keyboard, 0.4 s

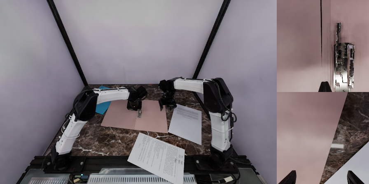R 205 611 506, -3 100 -3, 100 3 7, 71. L -29 622 519, 4 94 33, 99 0 -12, 0. Camera 675, 0 65 76, 100 1 0

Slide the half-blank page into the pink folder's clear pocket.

R> d20 r1 s39 i3 q10 j3 x8 L> d2 r1
